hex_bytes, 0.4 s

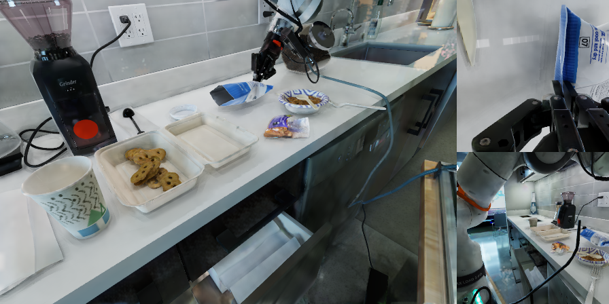R 79 252 805, -49 76 -42, -61 -65 -45, 4. Camera 303, -4 56 83, 100 8 0

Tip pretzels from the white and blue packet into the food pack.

7FF7AD86B800800800F87
